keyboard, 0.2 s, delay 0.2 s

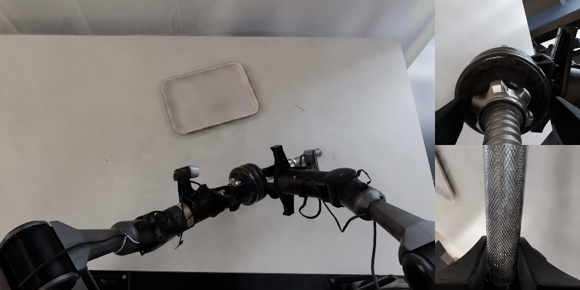R 99 827 278, -65 70 31, 20 55 -81, 25. L 35 787 237, 78 40 48, 53 -82 -19, 79. Camera 930, -1 91 41, 100 1 0

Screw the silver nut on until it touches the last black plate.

R> d1 x25 L> r1 k5 q3 l2
